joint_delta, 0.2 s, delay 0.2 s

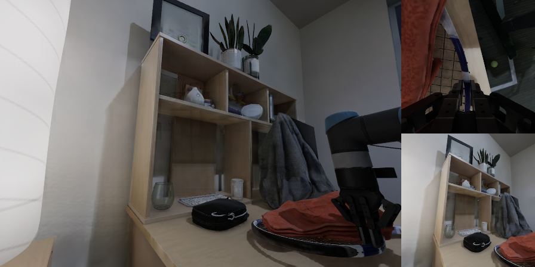R joints -203 -70 115 -127 -88 101, 506 -63 71, -11 8 -99, -82 55 14, 10. Camera 581 506 239, 60 -79 15, -80 -60 3

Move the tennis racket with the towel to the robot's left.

R531503493500499510490
